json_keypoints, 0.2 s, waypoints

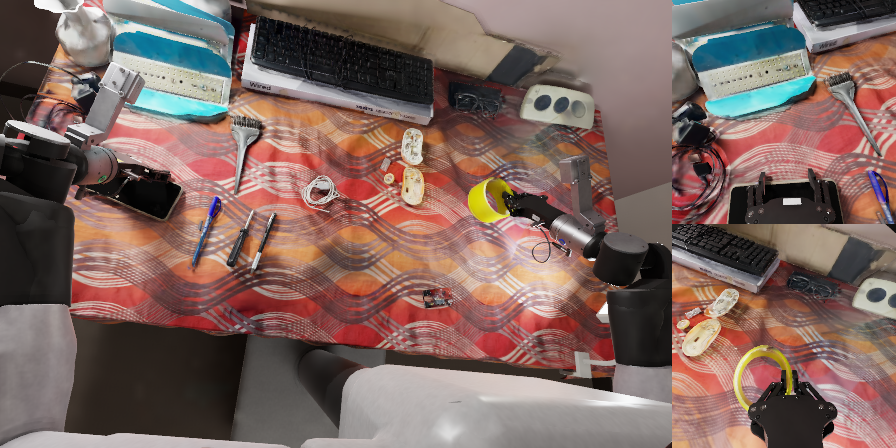R 461 -292 72, 67 23 -71, 40 -92 7, 9. L 384 491 18, 43 -11 -89, -25 -97 0, 70. Camera 115 236 695, 30 -19 -93, 11 -97 23
{"right": {"points": [381.4, -319.7, 157.2, 455.6, -278.8, 71.0, 467.0, -305.2, 73.2]}, "left": {"points": [332.0, 503.8, 125.6, 372.8, 447.0, 18.1, 395.5, 534.6, 18.6]}}

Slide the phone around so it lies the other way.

{"right": {"points": [378.9, -310.0, 158.2, 440.9, -254.7, 71.1, 453.8, -269.9, 73.0]}, "left": {"points": [295.3, 510.0, 124.2, 334.1, 452.3, 16.4, 358.2, 539.4, 16.3]}}
